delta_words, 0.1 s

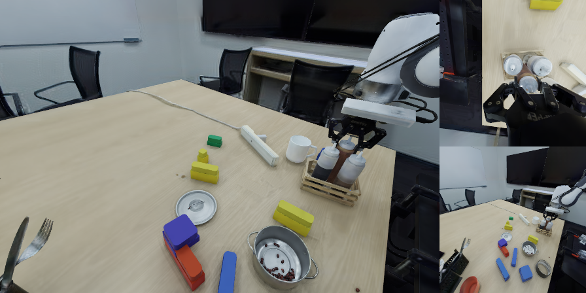R 404 323 465, 0 100 -2, -85 1 53, 49. Camera 469, 3 57 82, 100 -5 0

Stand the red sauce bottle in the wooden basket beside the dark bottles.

R right 1 down 16 away 1 tipaway 1 close 39
